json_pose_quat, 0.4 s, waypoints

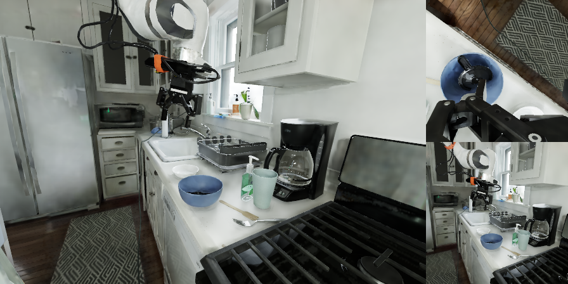R 445 -24 295, -8 15 -98, -11 98 16, 87. Camera 16 -403 365, 85 47 -21, 49 -87 4
{"arm": {"position": [0.445, -0.024, 0.295], "rotation": [0.038, 0.058, -0.994, -0.079], "gripper": 0.087}}

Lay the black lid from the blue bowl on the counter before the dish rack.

{"arm": {"position": [0.463, -0.056, 0.211], "rotation": [0.021, 0.151, -0.987, -0.043], "gripper": 0.073}}
